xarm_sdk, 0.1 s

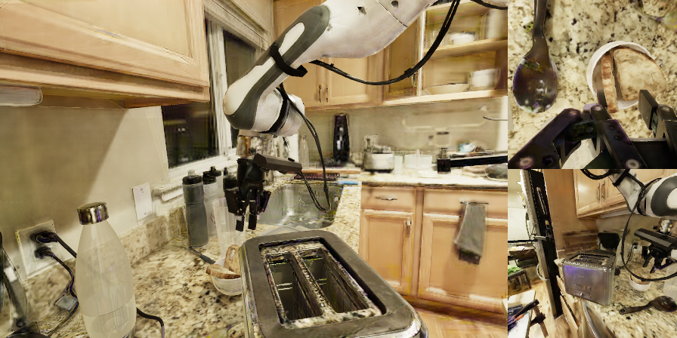R 661 -87 153, 3 24 -97, 23 94 24, 38. Camera 323 397 402, 52 -83 -18, -85 -52 -6
arm.set_servo_cartesian([661.1, -87.3, 153.1, 165.9, -1.3, 166.8])
arm.set_gripper_position(365)

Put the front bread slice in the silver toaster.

arm.set_servo_cartesian([671.5, -86.9, 145.7, 164.8, -0.4, 167.3])
arm.set_gripper_position(370)
